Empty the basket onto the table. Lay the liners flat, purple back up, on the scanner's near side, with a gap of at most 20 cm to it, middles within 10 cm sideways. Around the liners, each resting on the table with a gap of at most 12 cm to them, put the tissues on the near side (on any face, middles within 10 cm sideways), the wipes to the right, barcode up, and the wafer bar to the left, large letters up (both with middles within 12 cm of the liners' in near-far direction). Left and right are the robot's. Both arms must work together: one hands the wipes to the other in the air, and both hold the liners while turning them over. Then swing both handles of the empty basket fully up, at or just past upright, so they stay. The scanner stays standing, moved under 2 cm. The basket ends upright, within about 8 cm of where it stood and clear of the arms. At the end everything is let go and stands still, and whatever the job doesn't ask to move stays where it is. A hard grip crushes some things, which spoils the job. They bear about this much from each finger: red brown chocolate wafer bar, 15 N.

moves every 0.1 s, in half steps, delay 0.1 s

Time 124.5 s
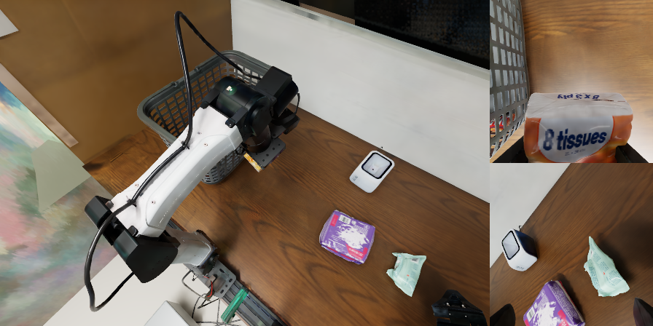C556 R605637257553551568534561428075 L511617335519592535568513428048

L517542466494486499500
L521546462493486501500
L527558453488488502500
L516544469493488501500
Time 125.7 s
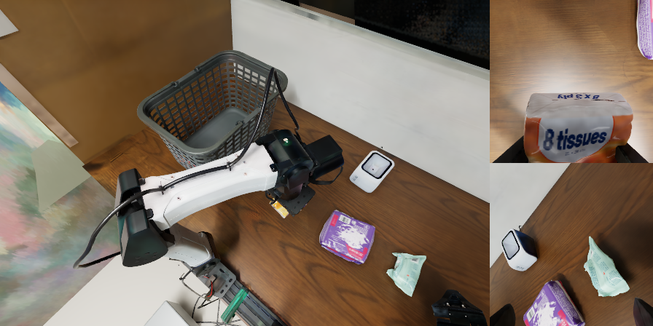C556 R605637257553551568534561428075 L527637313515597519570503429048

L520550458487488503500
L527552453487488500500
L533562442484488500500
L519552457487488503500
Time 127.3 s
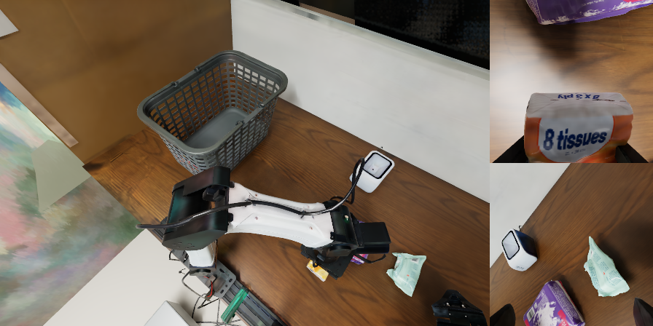C556 R605637257553551568534561428075 L551665280518598497574484435048

L498558466489492506500
L499560473491492505500
L496568473493492503500
L490564475492494506500
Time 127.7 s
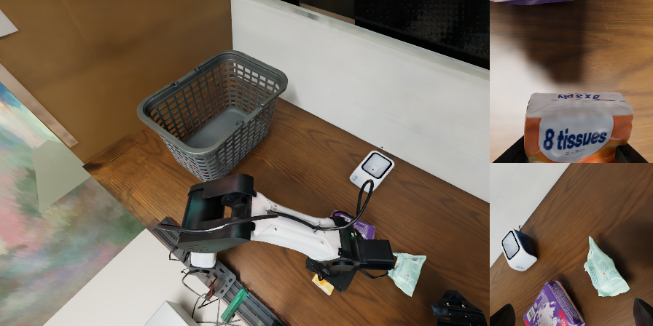C556 R605637257553551568534561428075 L555673274519598493575481437048

L488550482495494507500
L487542490497494505500
L483540495498496504500
L482538499498496504500
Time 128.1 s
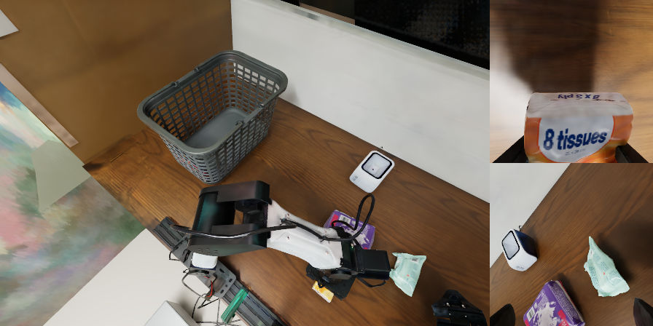C556 R605637257553551568534561428075 L555678272519598491576479438048

L480536501499496506500
L481534502499496506500
L483534501
L481534502
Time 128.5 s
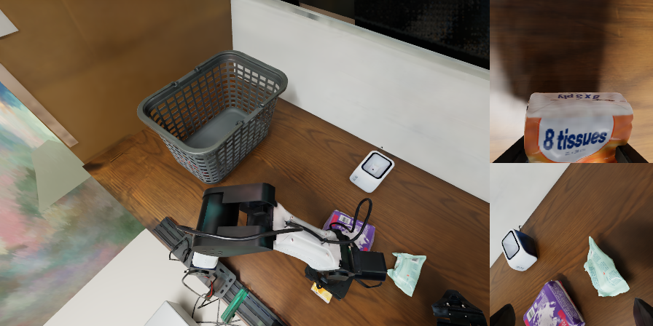C556 R605637257553551568534561428075 L555681272519598491576480439048

L481528502
L480522501
L483518501
L481518502
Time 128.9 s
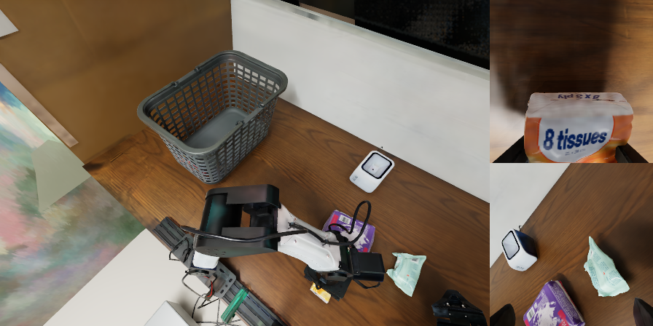C556 R605637257553551568534561428075 L555683272518598491577480439048

L483518501
L481516502
L486512501
L493506501
hold
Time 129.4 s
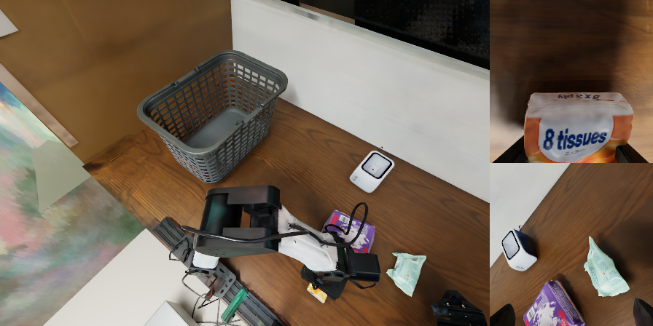C556 R605637257553551568534561428075 L553685272517598491578481440048

hold
hold
L500500500500502500523
L500500500500502500523
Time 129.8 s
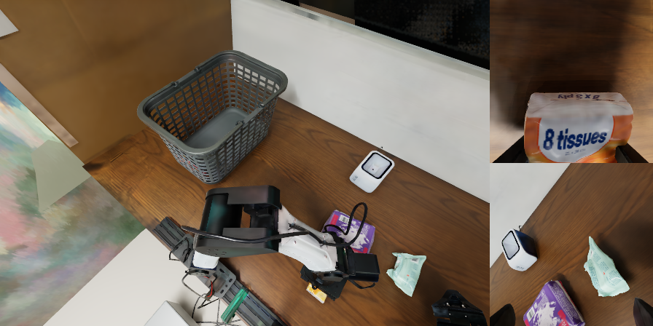C556 R605637257553551568534561428075 L553685272517598491578481440057

L500500500500502500513
hold
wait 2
L500470500
L501440502
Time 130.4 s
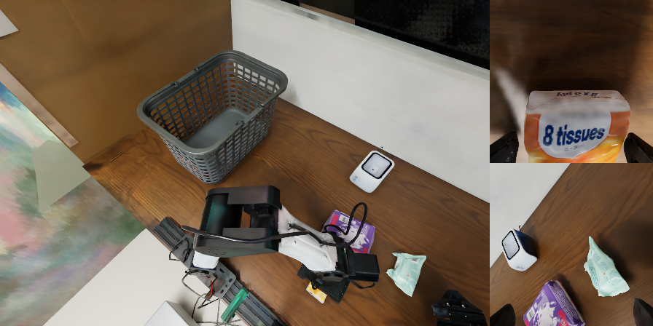C556 R605637257553551568534561428075 L553685272516598491578482440070

L496400524502494496500
L505364545506486485500
L495364573511478481500
L484382598516470482500
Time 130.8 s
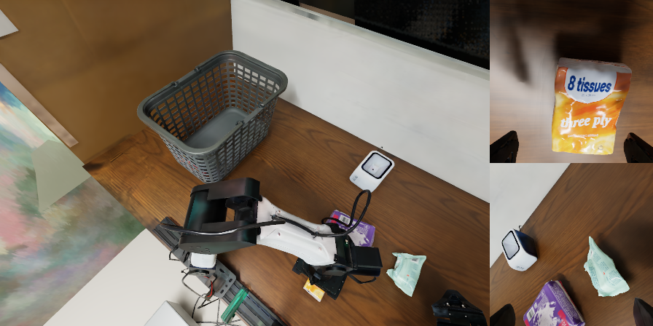C556 R605637257553551568534561428075 L546671276512599492581486443070

L476410601518470488500
L475422594520472489500
L476430586520474489500
L489440566517482489500
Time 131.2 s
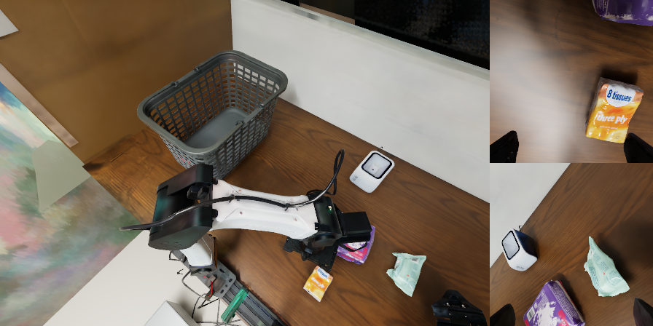C556 R605637257553551568534561428075 L539661290513599500589488456070

L486440565517482489500
L479436570518480491500
L473428581520476489500
L483436565518482488500
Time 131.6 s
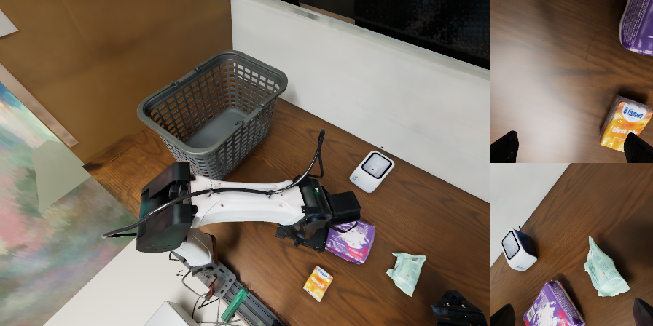C556 R605637257553551568534561428075 L534656299514599507593490465070

L473426578521478488500
L457412593524472491500
L448392611527466489500
L446382612530468489500
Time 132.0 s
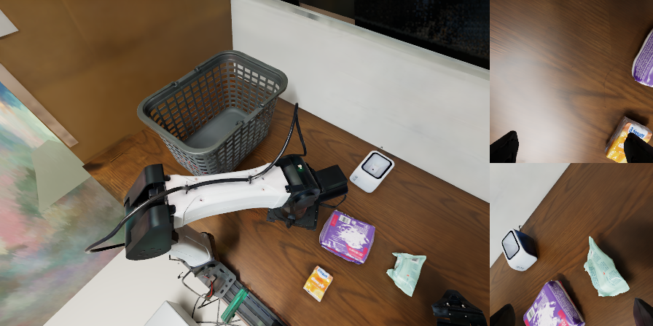C556 R605637257553551568534561428075 L528646311514598516597490479070

L440382607531468491500
L436384603529470492500
L428384599531470493500
L423384595529470495500
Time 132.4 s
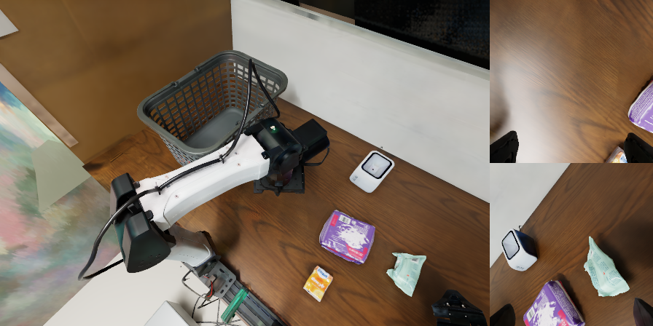C556 R605637257553551568534561428075 L519633325513596526599488495070

L416386590530470496500
L413390590532470498500
L419410581527472502500
L425430570522474502500
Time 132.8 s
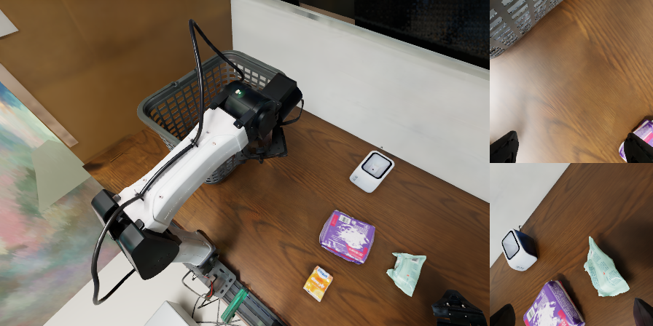C556 R605637257553551568534561428075 L505615341510590542598483514070

L432446565517476505500
L448458547514484504500
L448466550511484504500
L443474556511480504500
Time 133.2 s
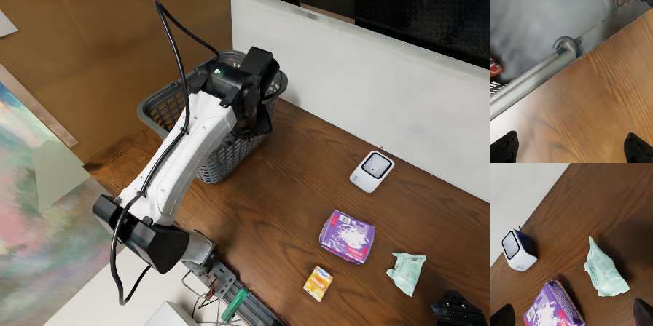C556 R605637257553551568534561428075 L497611350504588547596483524070

L435476570511476501500
L454478555511484501500
L456488551507484502500
L453498553503484500500
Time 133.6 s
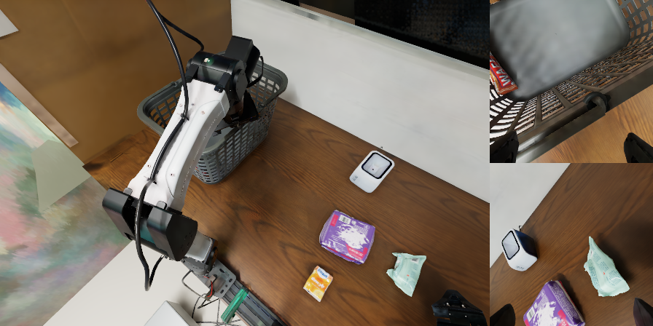C556 R605637257553551568534561428075 L489612359497588548593484534070

L443508563500478500500
L459504548503484500500
L461510541498486501500
L456518538494484499500
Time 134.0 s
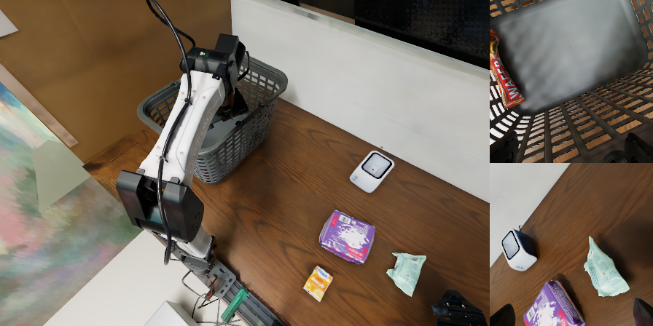C556 R605637257553551568534561428075 L482617367492589544589486544070

L445534547488480502500
L460522537493484501500
L461522531491484502500
L457526527488482502500
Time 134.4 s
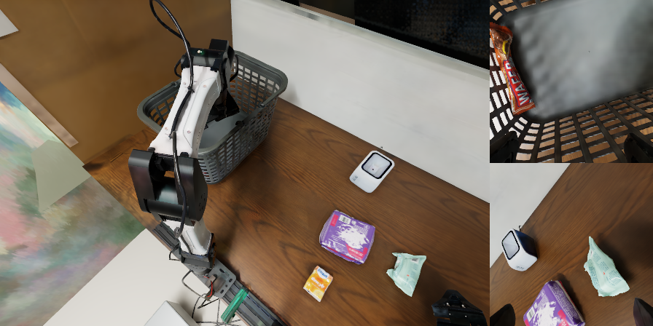C556 R605637257553551568534561428075 L475625372487593534585492553070

L450536527486480501500
L448550518478478502500
L449550513476476502500
L453542512478478502500
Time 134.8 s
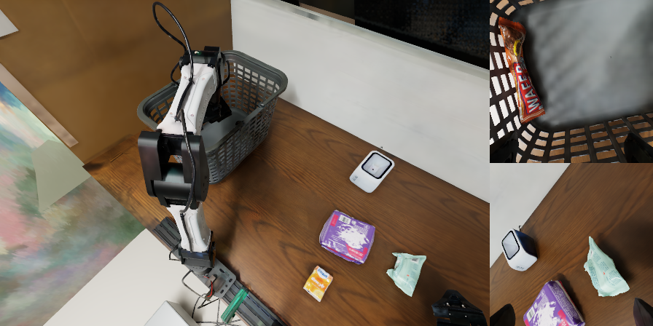C556 R605637257553551568534561428075 L468636375484597518580502561070

L453544509480478503500
L454546503478476505500
L456540502480478503500
L456546499478478505500
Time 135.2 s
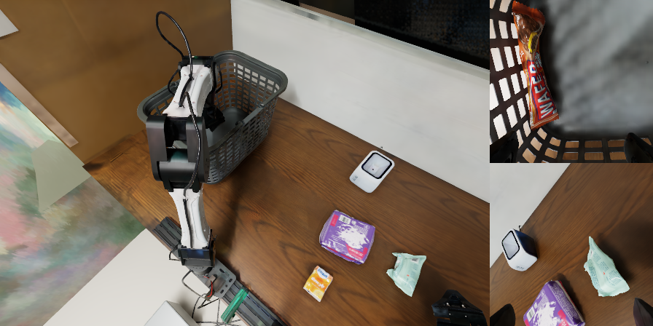C556 R605637257553551568534561428075 L462647375482598501574513566070

L453548496478478508500
L456550497478480508500
L462544497483484508500
L466534499489486509500
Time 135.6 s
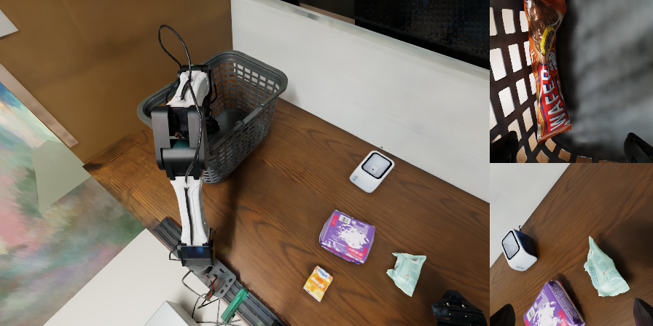C556 R605637257553551568534561428075 L458658373482597484568524569070

L472524500493488508500
L473524498493490508500
L473524496493490508500
L475522494493492508500
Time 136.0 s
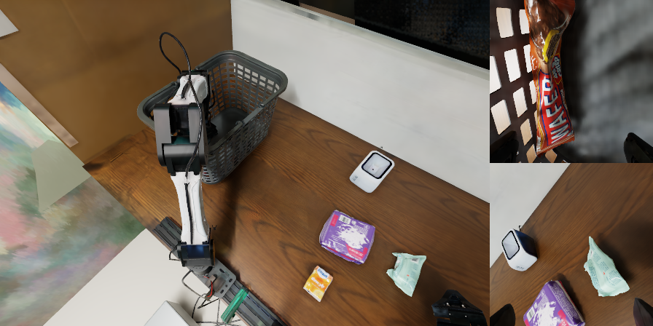C556 R605637257553551568534561428075 L457662372482596480566527570070

L477520493493492508500
L477520493493492508500
L477522493493492508500
L477522493493492508500
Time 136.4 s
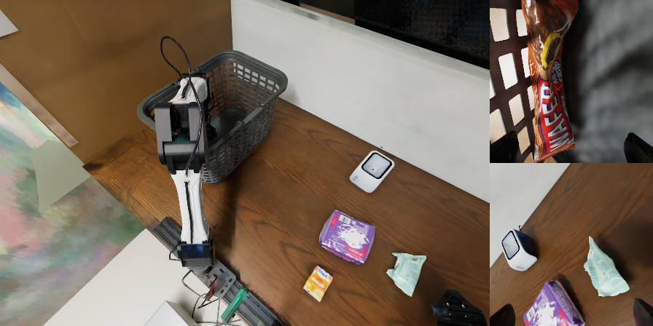C556 R605637257553551568534561428075 L456664372482596478565528570070

L478516495495494507500
L479510496498494507500
L481504495498494507500
L481504495498496507500
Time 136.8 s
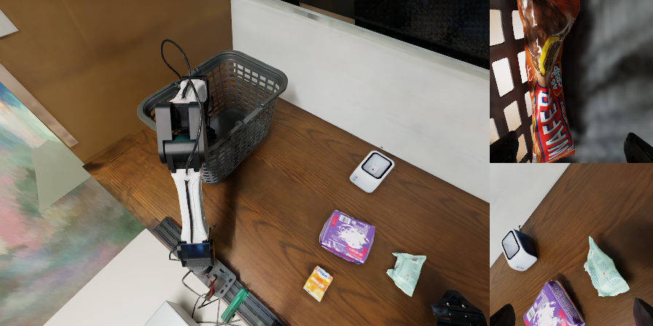C556 R605637257553551568534561428075 L455666372482595476564530571070

L482502497498496507500
L482502497498496507500
L485502497498496507500
L490502498
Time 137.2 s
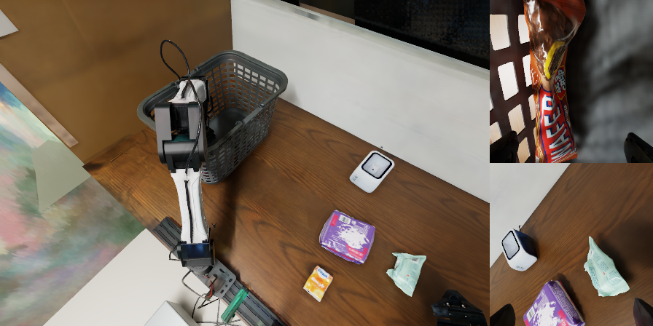C556 R605637257553551568534561428075 L454667372481595475563531571070

L494500499
hold
hold
hold
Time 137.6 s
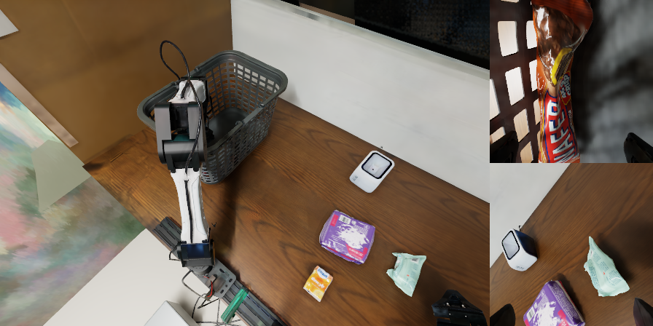C556 R605637257553551568534561428075 L453667371479595475562532572070

hold
L492506491500500497468
L485510481500500497468
L482514474499500498485
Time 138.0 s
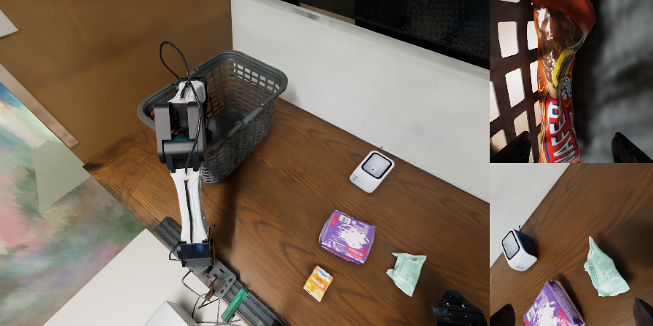C556 R605637257553551568534561428075 L452668371480594474561533572046

L485508478
L492502491506504498500
L497498497507506499500
L499494498507506499500
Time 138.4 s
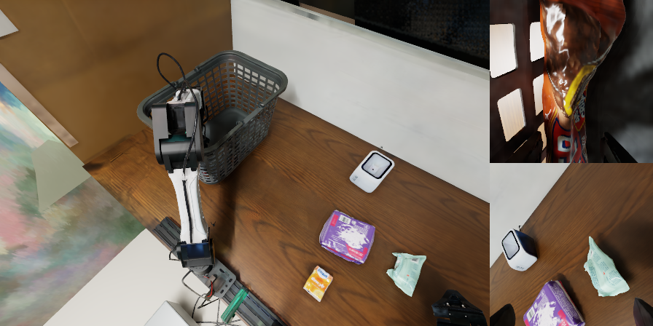C556 R605637257553551568534561428075 L450674367481594472560534572039

L497488497506504501500
L499488498504504499500
L499492498506504501500
L499496498504504499500
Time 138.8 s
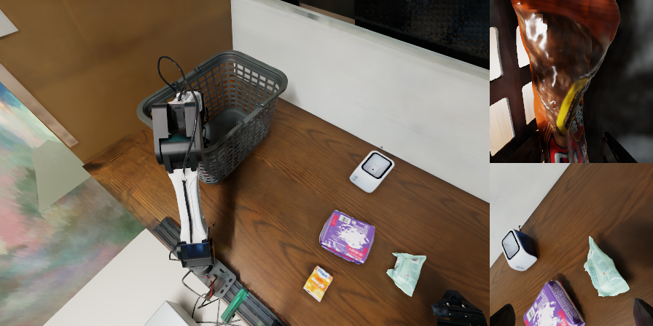C556 R605637257553551568534561428075 L450676368480594473561533572039

L499498496
L499492498
L499490496
L499488496
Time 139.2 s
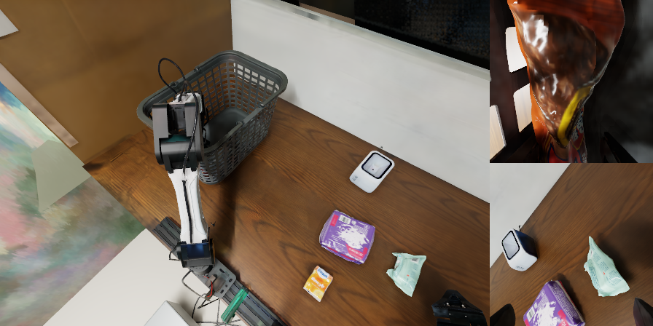C556 R605637257553551568534561428075 L450677368480594474561533572039

L499490496
L499488496
L499488496
L499488498
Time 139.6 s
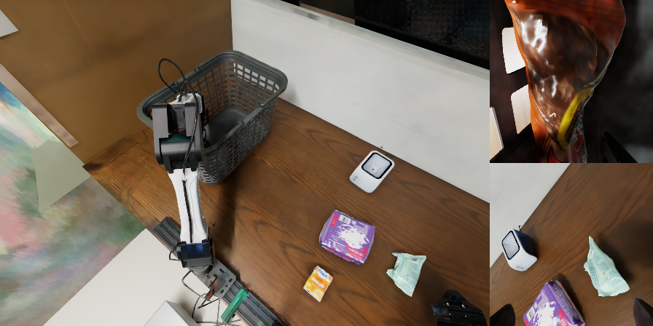C556 R605637257553551568534561428075 L450678368481595474561533572039

L499488498
L497488500
L497490500
L498494501
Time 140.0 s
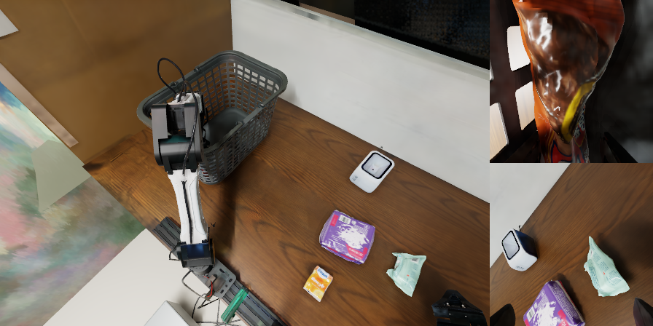C556 R605637257553551568534561428075 L450676368481595475562531572039

hold
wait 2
L500498500501500502495
L500498500501500502495
L501500502500500500495
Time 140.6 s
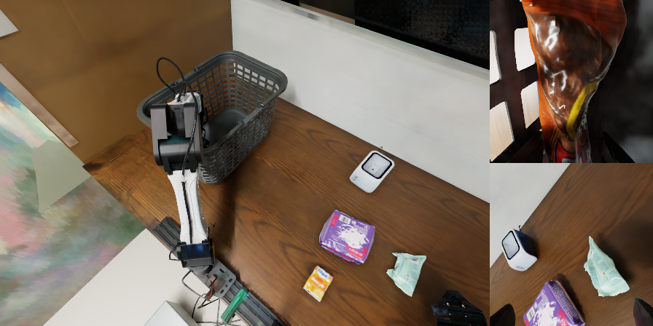C556 R605637257553551568534561428075 L449676367480595475562532572034

L503500500500500500495
L503502500500500500495
L503502503502500499495
L504502502502500499495
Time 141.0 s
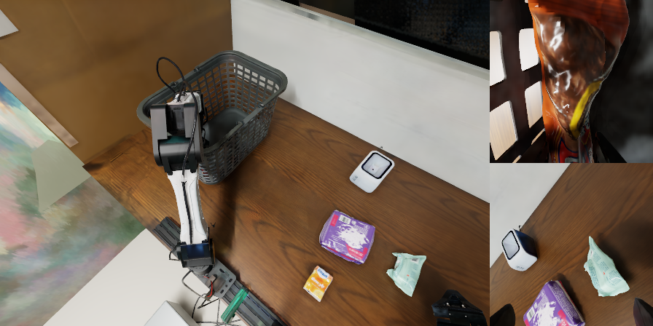C556 R605637257553551568534561428075 L449676367480595475562532572029

L504502502502500499495
L504502502502500499495
L504502502502500499495
L503502500500500500495
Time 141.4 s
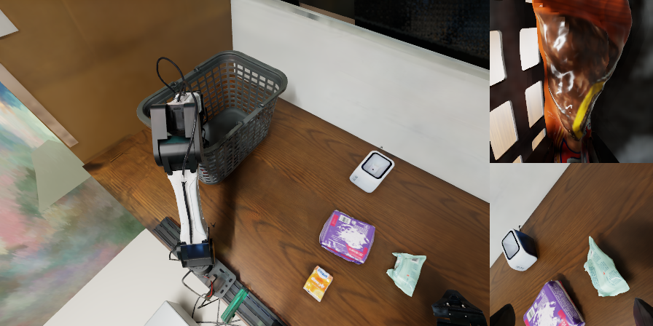C556 R605637257553551568534561428075 L449676367480595475562532572022

L503500500500500500495
L503500500500500500495
L501500502500500500495
L501500502500500500495
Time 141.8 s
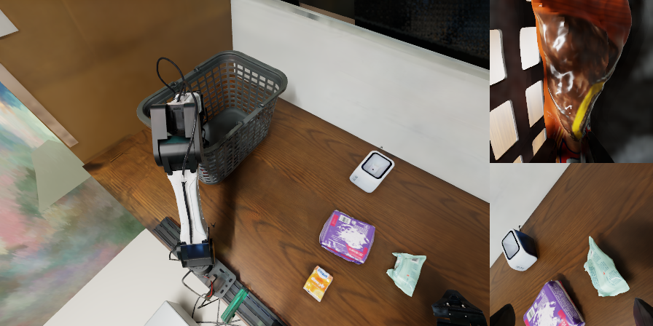C556 R605637257553551568534561428075 L449676367480595475562532572019

L501500502502500499495
L501500502502500499508
hold
hold
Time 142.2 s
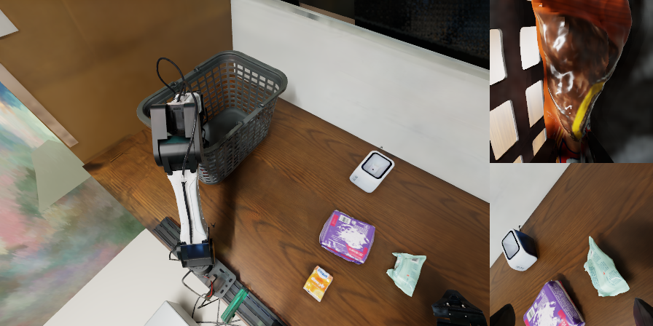C556 R605637257553551568534561428075 L449676367480595475562532572019

hold
L512474508
L523448515
L525410528509506498500
L526386546522514498500
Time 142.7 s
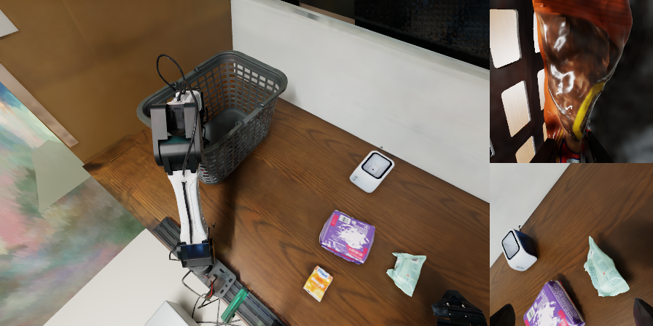C556 R605637257553551568534561428075 L451670367481594472563534570019

L529382549530524496500
L529388549536532494500
L531398545536538494500
L532406543535540492500
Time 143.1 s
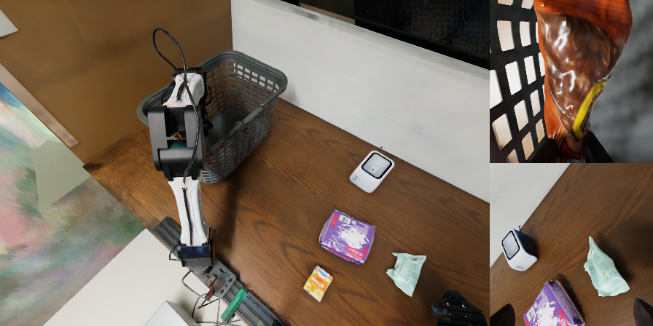C556 R605637257553551568534561428075 L456653373480598491572520567019

L532404543535542492500
L532402543538542493500
L530392540542540492500
L528384539544538491500
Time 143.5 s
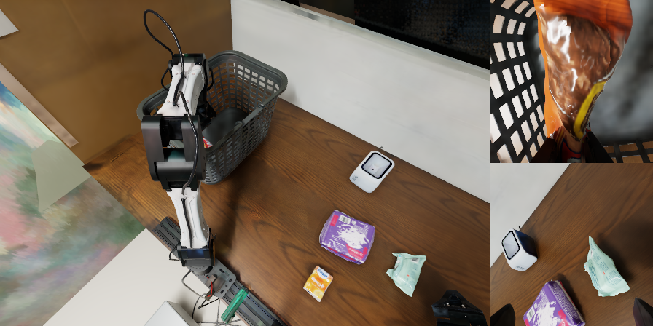C556 R605637257553551568534561428075 L460640377485598512583506555019

L523370532545534489500
L521360527547532485500
L524354511545528479500
L523352497544524475500
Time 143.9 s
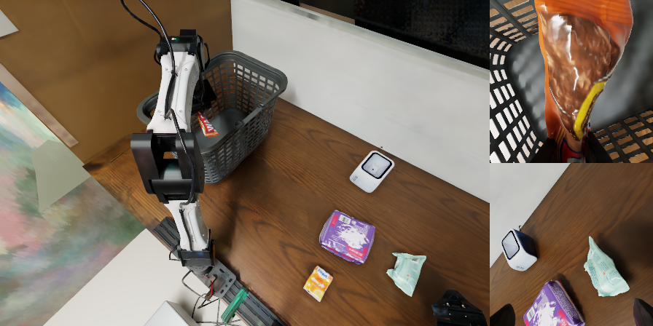C556 R605637257553551568534561428075 L463622381494594534590491543019

L547368475537524470500
L573382460534526465500
L587418456522526467500
L591446457514526473500
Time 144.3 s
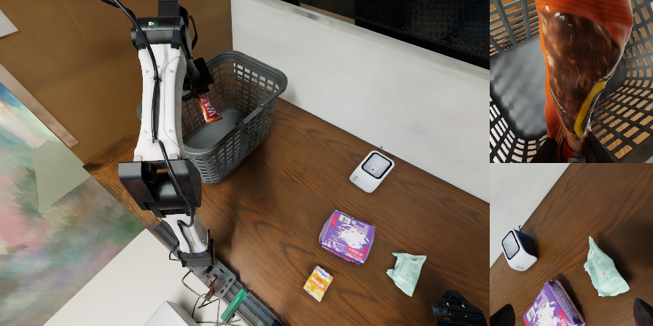C556 R605637257553551568534561428075 L470601375512584552590469529019

L593470459508524475500
L567490472501516482500
L563506473497514484500
L569516471495516484500
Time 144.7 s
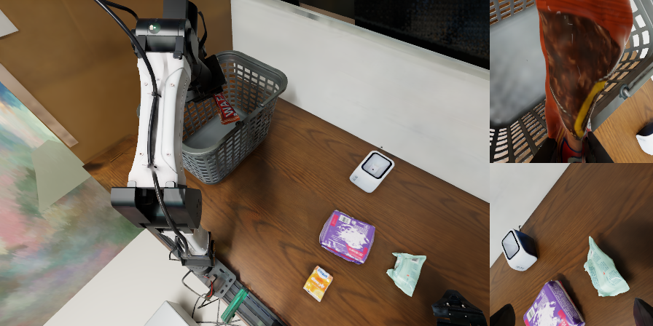C556 R605637257553551568534561428075 L482597368525580554590460518019

L581520463495520484500
L560508475499514486500
L558514474496514485500
L563524470494516487500
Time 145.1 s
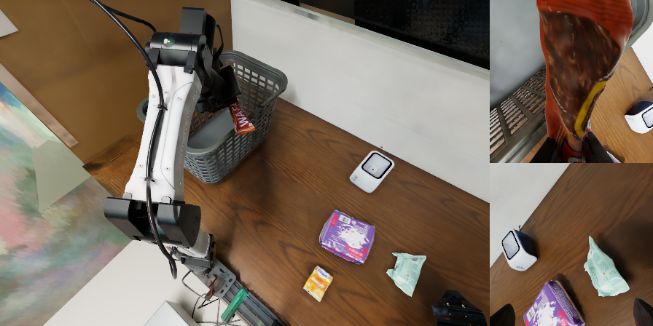C556 R605637257553551568534561428075 L491600363534580550589455511019

L575534463493520485500
L556522473494514487500
L553526473493514488500
L558534474492516486500
